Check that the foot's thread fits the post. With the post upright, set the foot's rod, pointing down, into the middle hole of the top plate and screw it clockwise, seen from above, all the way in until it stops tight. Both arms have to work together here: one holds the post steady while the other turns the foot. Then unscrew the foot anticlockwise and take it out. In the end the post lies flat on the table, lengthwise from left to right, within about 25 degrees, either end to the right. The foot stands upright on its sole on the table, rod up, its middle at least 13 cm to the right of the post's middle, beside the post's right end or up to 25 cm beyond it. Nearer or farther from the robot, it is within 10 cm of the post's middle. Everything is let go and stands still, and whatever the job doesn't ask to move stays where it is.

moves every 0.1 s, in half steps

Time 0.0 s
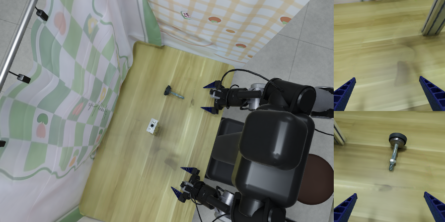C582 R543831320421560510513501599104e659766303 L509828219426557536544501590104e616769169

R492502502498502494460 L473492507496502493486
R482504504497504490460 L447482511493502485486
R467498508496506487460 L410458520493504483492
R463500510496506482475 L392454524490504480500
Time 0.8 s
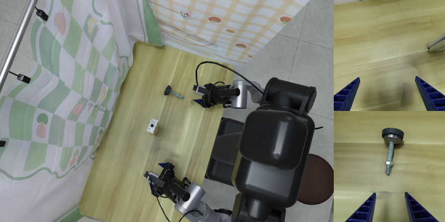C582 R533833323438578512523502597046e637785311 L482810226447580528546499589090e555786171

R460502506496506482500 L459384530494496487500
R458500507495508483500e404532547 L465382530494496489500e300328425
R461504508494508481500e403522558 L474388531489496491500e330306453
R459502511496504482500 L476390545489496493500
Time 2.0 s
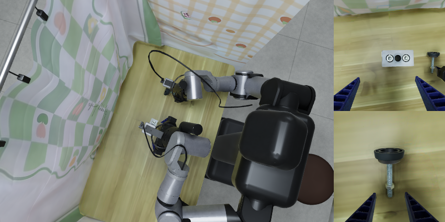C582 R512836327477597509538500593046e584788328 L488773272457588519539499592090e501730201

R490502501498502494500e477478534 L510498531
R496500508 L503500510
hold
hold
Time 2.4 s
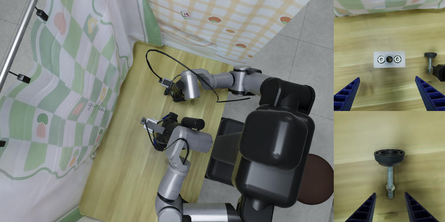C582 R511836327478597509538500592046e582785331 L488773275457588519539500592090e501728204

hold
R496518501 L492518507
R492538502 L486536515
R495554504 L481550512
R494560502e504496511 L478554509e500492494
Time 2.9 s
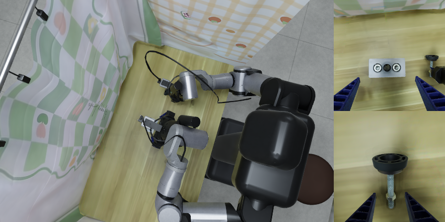C582 R509844328478597509538500592046e582786331 L485780278457588519539499592090e502730204

R497554503e500494515 L479548507e498482492
R496544508 L476538503
R495530504 L485528505
R496522501 L492522502
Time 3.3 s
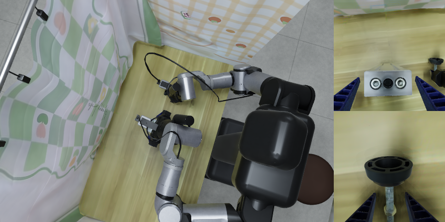C582 R508852329478597509538500592046e583785332 L482786279457588519539499592090e501729203

R496510499 L496510501e500488500
L497506499e500486500
L496498499
hold
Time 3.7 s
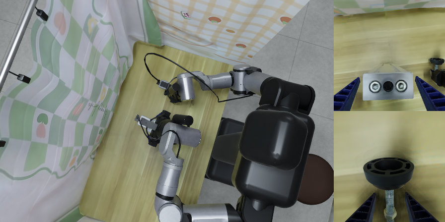C582 R508853329479597509538499592046e582785332 L481788279457588519539500592090e501728203

hold
R499500498500500500460 L500500500500500500460
R500500500500500500460 L500500500500500500460
R500500500500500500469 L500500500500500500460
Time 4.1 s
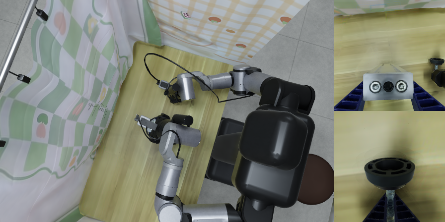C582 R508853328478597509538500592011e582785332 L481787279457588519539500592061e501728203

R500500500500500500489 L500500500500500500460
R500500500500500500490 L500500500500500500460
R500500500500500500490 L500500500500500500460
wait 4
R500470500 L500496500
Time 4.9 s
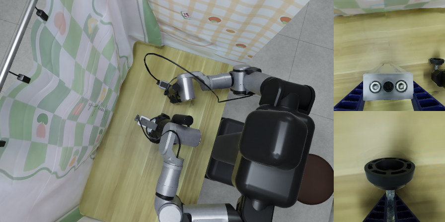C582 R508852328479597509538499592011e582785332 L481787279457588519539500592061e501728203

R500442500 L500492500
R494406502499498504490 L506486500500504500490
R496386501500498506490 L510480499501508502490
R491380497500488521490e505472551 L517482501501516502490e499474484
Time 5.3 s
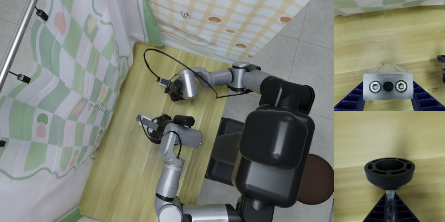C582 R508833328475597508536501593011e581783336 L483786278458589520543500590061e501727202

R490382488498478532490e531472564 L523490501501522502490e500476479
R498394486498472540490 L525494499501522502490
R497402484495470545490 L525496499501522502490
R501406483495470545490e585478551 L527496500503522501490
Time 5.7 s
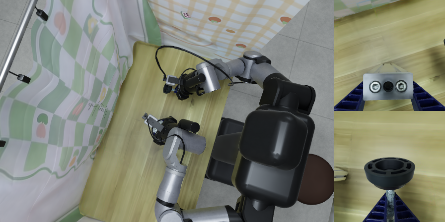C582 R506812324448585497514512598011e592779346 L489786278461589526557501582061e501724198

R500404485496472547490e588472546 L527494500503522501490
R502406485497470545490 L527494500502522499490
R502406487497470545490 L527494500502522499490
R500404487495472545490 L525494500503522501490
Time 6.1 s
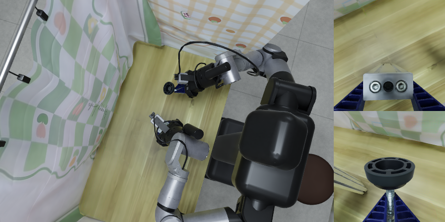C582 R506792320425563480486515598011e609775352 L494785277466589532569500572061e501724194

R503406489495472545490 L527496500503522501490
R501406489497472545490 L519500500502516499490
R501408491497472543490 L513506500500510500490
R500408492495472544490 L504506501
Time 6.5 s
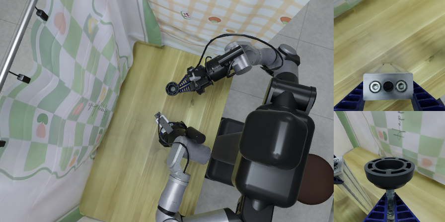C582 R506772315416535459459508591011e621773350 L498787277470589535576500565061e502725192

R498410494495474544490 L501506502
R499428496494480535490 L499504504
R499446498495486525490 L499504504
R498474501497494511490
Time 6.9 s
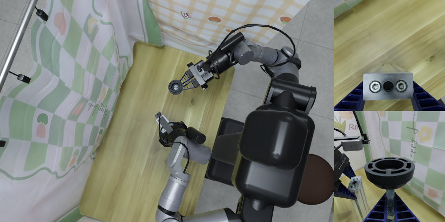C582 R506759314417515446446500584011e623774349 L498787277469588535576500565061e502725192

R498490501
hold
hold
hold
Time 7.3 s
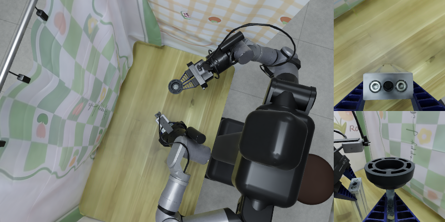C582 R506758314417514446446500584011e622774349 L498787277469588536576500565061e502726192

hold
L502500499500502500522
L502500499500502500522
L502500499500500500519
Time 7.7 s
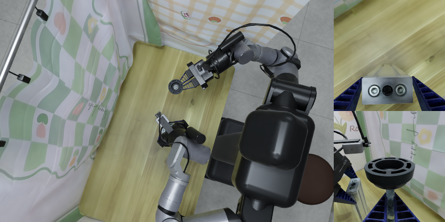C582 R506758314417514446446500584011e622774349 L498788277470588536577500564080e502726192

hold
hold
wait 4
L507476489
L515452481
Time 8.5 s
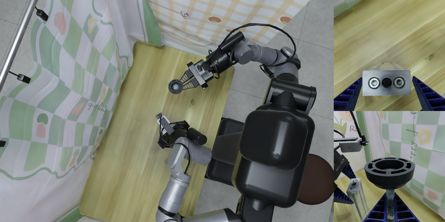C582 R506758314417514446446500584011e622774349 L499785275470589535576500565081e502723191

L517418480501488496500
L519400479499476490500
L503402495497456484500
L490416507495442478500
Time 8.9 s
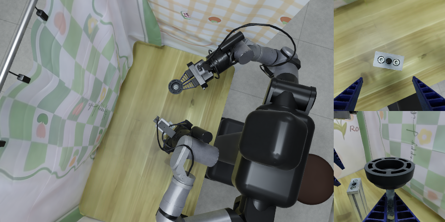C582 R506758314417514446446500584011e622775349 L502767272472593525558495581081e503713195

L488420514494438475500
L488420514493436473500
R493500471499496503490 L490422514494436475500e528428554
R487498439495492506490 L490422514494436475500e533426551
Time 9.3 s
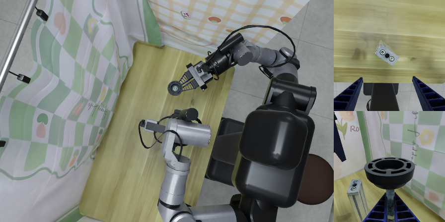C582 R505758310418513445444500583011e620776348 L501752274483598509515493599081e507701207

R481496401492486509490 L485422513494436475500
R475496382492484509490 L487424512493436473500
R474494372493482511490 L490440509495448478500
R474494372491482511490 L490452507496460487500
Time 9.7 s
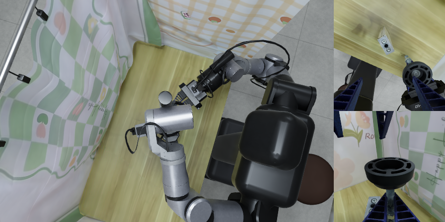C582 R499757288423505436436499577011e611782342 L500738276499600501475499597081e514691217

R480496397492486507490 L492476502496478495500
R486498423495490504490 L492490500500492500500
R492498463497496503490
R500498485
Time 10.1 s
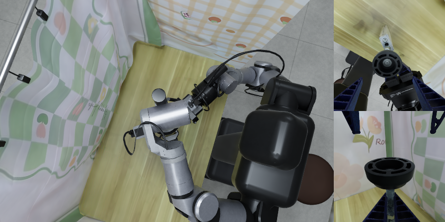C582 R497757275427500432432500573011e604786337 L499736276500600500469500595081e517688220

hold
hold
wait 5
L500524500
L499546498
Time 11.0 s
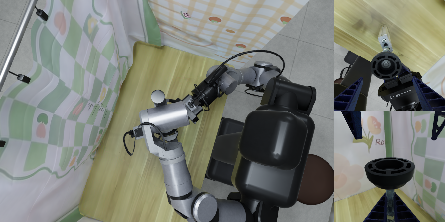C582 R497757275427500432432500573011e604786337 L499739277500600501469499595081e516689218

L501552496
L501548497
L501536497
L501526497
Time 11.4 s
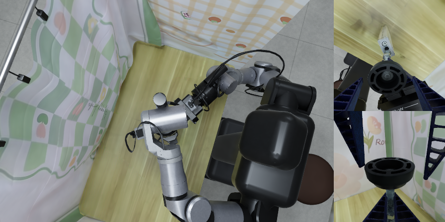C582 R497757275427500432432500573011e604786337 L499747276500600501469499595081e513692215

L499514498
L499506498
hold
hold
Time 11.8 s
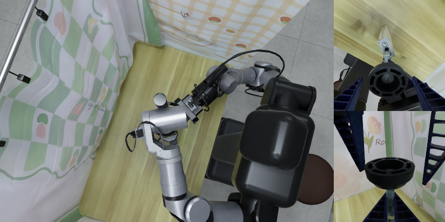C582 R497757275427500432432500573011e604786337 L499748276500600501469500595081e512692215

L497500499498500501460
L497500499498500501460
L500500500500500500460
L500500500500500500460
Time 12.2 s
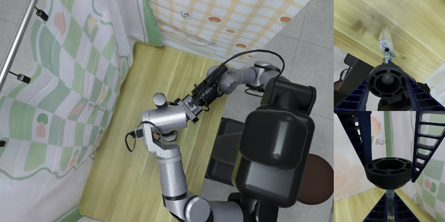C582 R497757275427500432432500573011e604786337 L499749276500600500469500595059e512692215

L500500500500500500460
L500500500500500500460
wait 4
R498500501500500500540
R498500501500500500540
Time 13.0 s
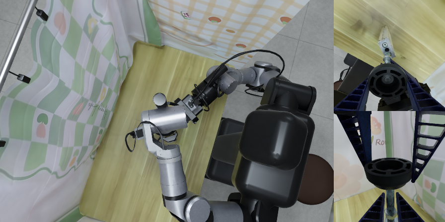C582 R497757275427500432432500573029e604786337 L499749276500600500469500595059e512692215

R500502500500500500540
R500502500500498500535
R500502500500500500522
R499502503502500499509
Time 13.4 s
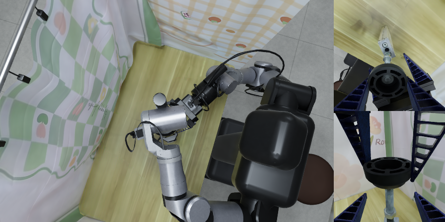C582 R497757275427500432432500573074e604786337 L499749276500600500469500595059e512692215

hold
hold
hold
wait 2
R516500524
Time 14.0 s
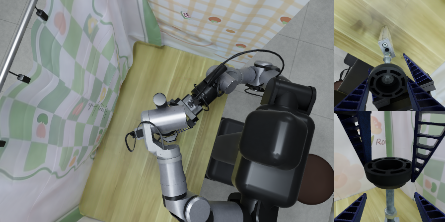C582 R498757275427500431431500573074e605786338 L499749276500600500469500595059e512692215

R535500550
R543510568488506476500
R546516572477510453500
R534520548468512432500 L500500500500480500490
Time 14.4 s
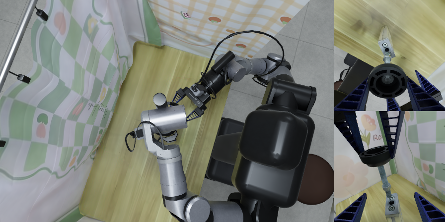C582 R506759287426510434437526574074e613780345 L499749276500600500466500594059e513692215

R519524528462514420500 L500500500500460500490
R516522516458514415500 L500498500500440500490
R514522517458514413500 L502498499500426500490
R509524514458518419500 L502500499500422500490
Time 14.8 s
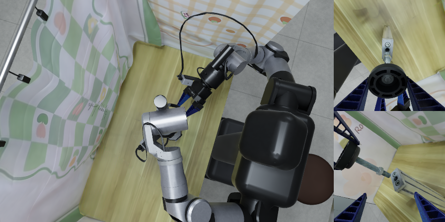C582 R510765291433534434479576561074e607773354 L499749276501600500426500567059e513691213

R506526513456522421500 L500500500500424500490
R508532506454528422500 L500498500500424500490e496504493
R503534503455536424500 L500498500499422503490e494508495
R503538495454542428500 L504500501500424500490
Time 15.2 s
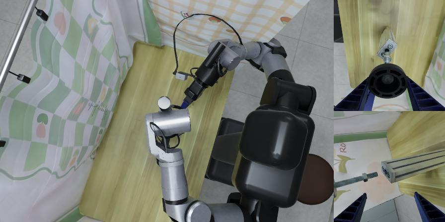C582 R511771292441548435539587529074e603769358 L499749276500600500401500514059e513691212

R500540492457548432500e509494503 L503500501500424500490
R500542485459556435500e511498501 L500498500500422500490
R498544482464560438500 L500498500500422500490e497502499
R501544477464562438500 L500498500500424500490e496508499
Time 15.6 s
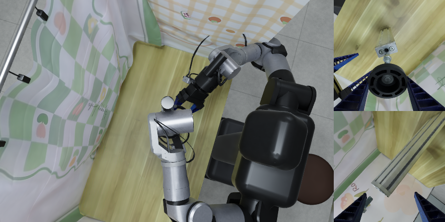C582 R510779290440558445577560479074e603770357 L498749276500600500410500456059e513689212

R499544475464564438500 L504500501502424499490
R498542473464566438500 L502500499500424500490
R497542471461566437500 L500498500500424500490
R497532476470552451500 L501498502500438500490e500502506
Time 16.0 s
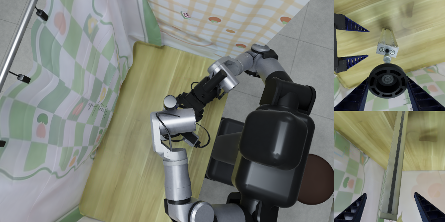C582 R509788286446571455572513432074e596775352 L498749276500600500447500415059e514688212

R498524482478536465500 L501498502500456500490e497504505
R500512492490518482500 L503500501500480500490
R499502496
hold
